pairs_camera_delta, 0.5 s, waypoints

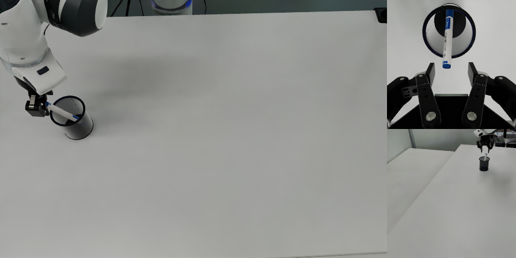R -365 -66 802, -19 42 89, 2 91 -42, 56. Camera 852, 2 -43 -90

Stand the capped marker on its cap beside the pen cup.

position x=-8 y=+4 z=+33 rotation rx=+0.3 ry=-0.4 rz=+2.7 grip=+1
